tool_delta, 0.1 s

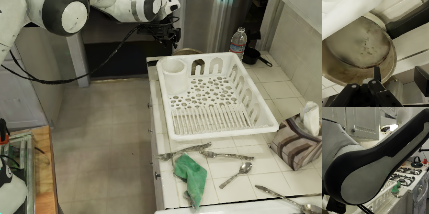R 42 592 1032, 30 93 20, -88 18 45, 45. Camera 706, 0 68 73, 100 0 0

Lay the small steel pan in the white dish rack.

R501505529500502504501
